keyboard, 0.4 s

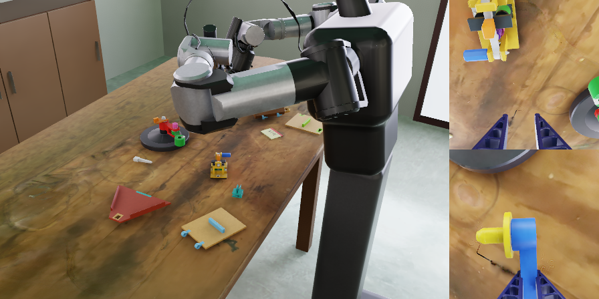R -16 721 1445, -41 88 -25, -9 23 97, 12. L -41 660 1221, 1 97 24, -100 -1 7, 24. Camera 788, 0 51 86, 100 0 0

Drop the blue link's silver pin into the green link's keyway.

R> a12 r15 s16 k3 e8 j8 x12 L> a15 r20 w33 i9 e2 z8
